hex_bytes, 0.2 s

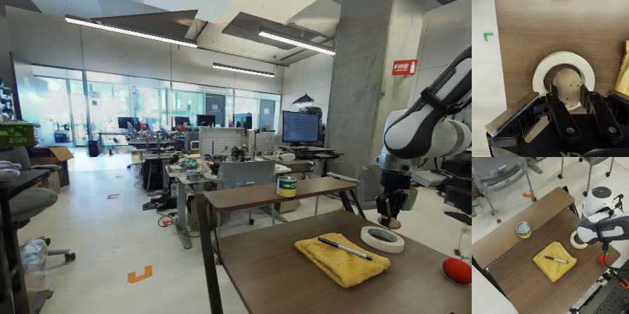R 495 290 572, 2 100 -1, -89 1 -46, 33. Camera 368, 1 17 99, 100 -3 0

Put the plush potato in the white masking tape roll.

800800800800800800FF5
